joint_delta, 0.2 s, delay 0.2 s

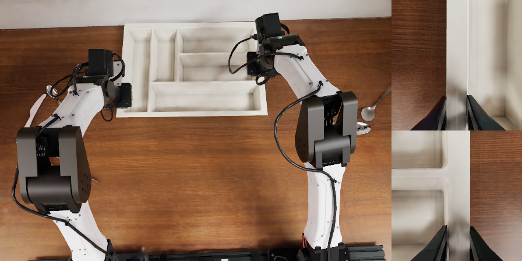R joints 8 136 113 -45 4 9, 547 -181 48, 36 -2 -93, -4 -100 0, 21. L joints -2 114 79 -30 2 -1, 461 235 51, 38 -5 -93, -2 -100 4, 20. Camera 18 28 898, 37 -1 -93, -3 -100 0

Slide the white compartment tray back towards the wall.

R500531548504487469490 L481494485525461475493
